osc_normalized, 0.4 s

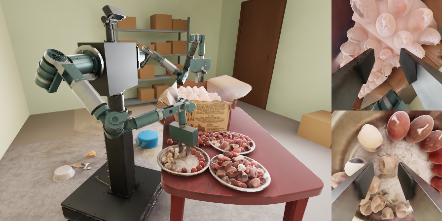R 473 -96 35, 6 9 -99, 92 -39 2, 38. L 450 374 327, 0 0 -100, -58 -82 0, 40. Camera 672 -925 578, -32 88 -34, 94 34 0

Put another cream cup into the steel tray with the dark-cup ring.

[-0.026, 0.050, 0.270, 0.006, -0.006, -0.105, 0.07, 0.000, 0.000, 0.000, 0.000, 0.000, 0.000, 0.00]
